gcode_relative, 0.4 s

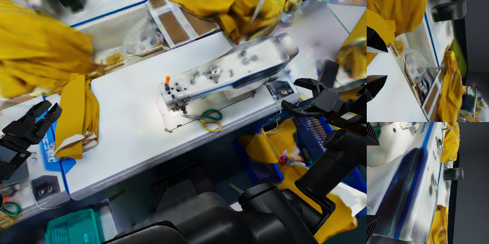R 265 -545 202, 83 48 -30, 50 -87 -2, 94. L 550 256 190, 72 -59 -36, -62 -78 4, 35. Camera 204 -117 699, 19 -8 -98, -40 -92 0

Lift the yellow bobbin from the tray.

T2 G91 G1 X-39.4 Y-53.4 Z56.8 A-4.2 B-7.4 C-11.7 S35.8
